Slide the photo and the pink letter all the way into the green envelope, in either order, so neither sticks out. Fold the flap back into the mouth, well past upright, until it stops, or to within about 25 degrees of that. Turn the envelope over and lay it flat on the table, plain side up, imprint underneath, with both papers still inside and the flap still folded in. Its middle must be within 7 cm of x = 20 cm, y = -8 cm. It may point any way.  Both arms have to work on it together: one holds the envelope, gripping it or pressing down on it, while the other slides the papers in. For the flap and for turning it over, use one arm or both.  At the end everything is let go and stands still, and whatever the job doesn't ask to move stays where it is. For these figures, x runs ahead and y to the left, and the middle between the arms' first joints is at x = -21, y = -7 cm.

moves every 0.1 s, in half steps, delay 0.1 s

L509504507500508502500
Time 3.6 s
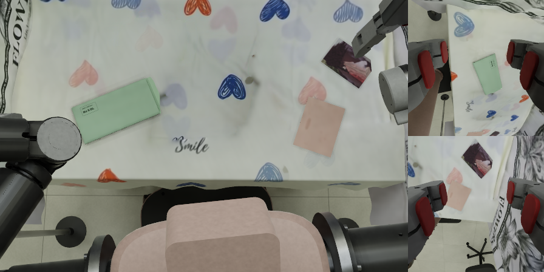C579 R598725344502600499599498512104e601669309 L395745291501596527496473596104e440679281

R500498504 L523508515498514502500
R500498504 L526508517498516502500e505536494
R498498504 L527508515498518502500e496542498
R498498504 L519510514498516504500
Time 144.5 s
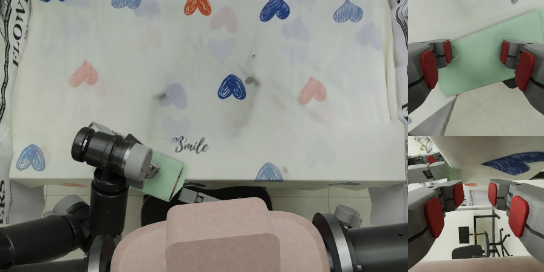C579 R487803269406505533504600497045e600743219 L458787292508599510574501433090e449727242

R494498501
R496498502
R496498502
R494500501
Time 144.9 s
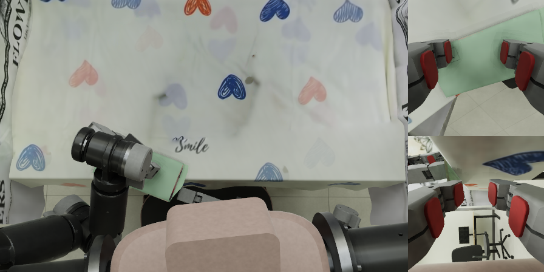C579 R486803269406505533504600497045e600743219 L458787292508599510574501433090e449727242

R494498501
R496498502
R496500502
R494498503
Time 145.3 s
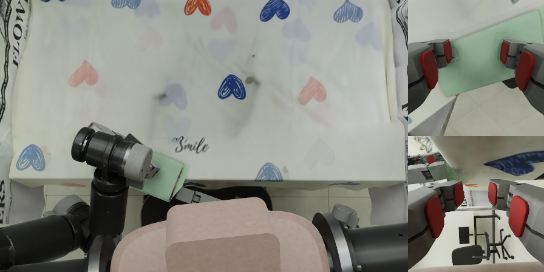C579 R485803270406504533504600497045e599744220 L458787292508599510574501433090e449727242

R494498501
R496498502
R498498502e510502501
Re510502501
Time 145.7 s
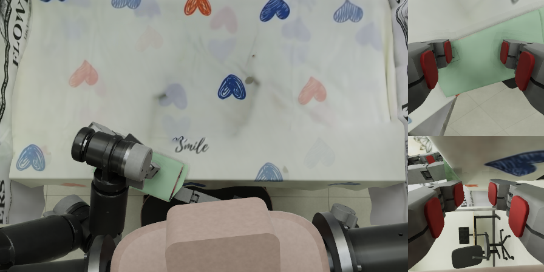C579 R484802270406504534503600497045e599744220 L458787292508599510574501433090e449727242

hold
hold
hold
hold
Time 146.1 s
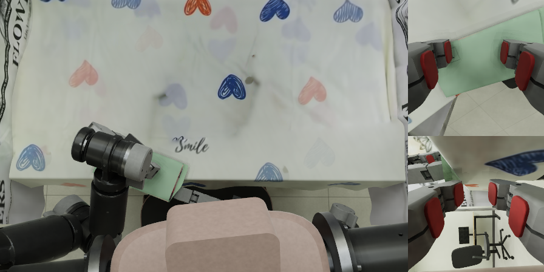C579 R484803270406505533504600497045e600744220 L458787292508599510574501433090e449727242

hold
hold
hold
R498498500
R500496500
